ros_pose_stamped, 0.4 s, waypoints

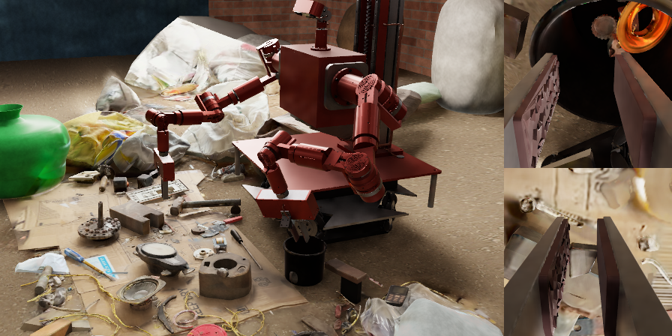R 502 -282 70, 1 -5 -100, 2 -100 5, 13. L 228 371 156, -42 -11 -90, 61 -77 -19, 26. Camera 866 1674 898, -33 -88 -34, -94 35 0
right_pose: {position: {x: 0.5017, y: -0.2824, z: 0.0700}, orientation: {x: 1.000, y: 0.010, z: 0.005, w: 0.026}}
right_gripper: {position: 0.0128}
left_pose: {position: {x: 0.2285, y: 0.3711, z: 0.1563}, orientation: {x: -0.914, y: -0.341, z: 0.218, w: 0.024}}
left_gripper: {position: 0.0265}

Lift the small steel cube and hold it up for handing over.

right_pose: {position: {x: 0.4985, y: -0.2085, z: 0.0781}, orientation: {x: 0.980, y: -0.178, z: 0.026, w: -0.083}}
right_gripper: {position: 0.0000}
left_pose: {position: {x: 0.2308, y: 0.3712, z: 0.1572}, orientation: {x: -0.914, y: -0.340, z: 0.219, w: 0.022}}
